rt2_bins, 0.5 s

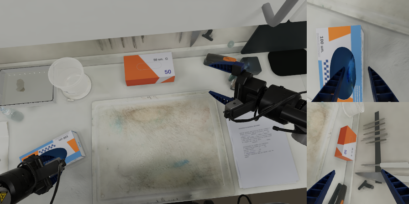R 441 -189 224, 61 66 -44, 50 10 86, 102. L 242 370 53, 31 -24 -92, -90 -38 -21, 51. Camera 168 30 869, 32 -3 -95, -10 -99 0

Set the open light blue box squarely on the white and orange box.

0 128 128 128 128 128 128 0 130 127 121 128 128 128 125
